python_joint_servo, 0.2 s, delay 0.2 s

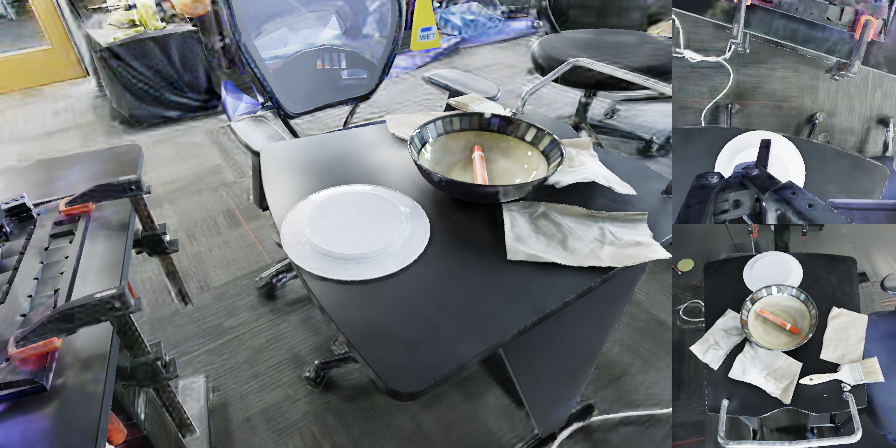R joints 5 -37 -2 -158 0 112 -12, 294 20 310, -16 1 -99, -25 97 5, 88. Camera 335 -415 350, 19 76 -63, 95 -30 -7
arm.servo_j([0.086, -0.644, -0.033, -2.750, -0.002, 1.956, -0.207])
arm.gripper.move(0.088)

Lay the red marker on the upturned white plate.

arm.servo_j([0.099, -0.454, -0.045, -2.677, -0.016, 2.094, -0.301])
arm.gripper.move(0.083)
